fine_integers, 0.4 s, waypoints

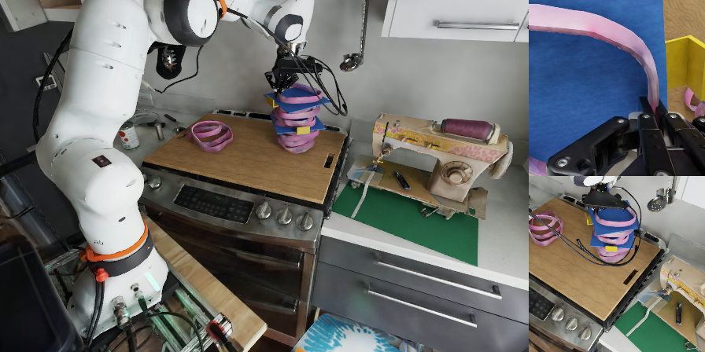R 718 156 285, 5 31 -95, -85 51 12, 6. Camera -78 -518 646, 59 56 -59, 68 -73 -2
71789,15591,28480,-14266,25561,3666,640

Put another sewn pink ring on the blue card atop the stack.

71531,15861,28481,-14043,25378,3815,2781
